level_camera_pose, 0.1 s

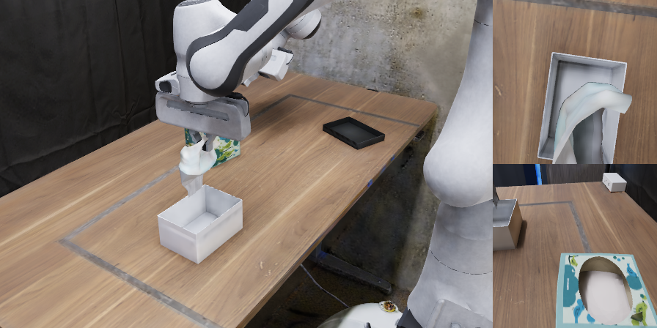R -6 490 1323, -52 67 -53, -71 0 70, 0. L -86 470 902, 1 100 1, -88 0 48, 3. Camera 701, 0 50 87, 100 0 0
R499623581448567447429500570000 L478617476501600501412500548003

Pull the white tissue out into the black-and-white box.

L478620476499600501412499548000
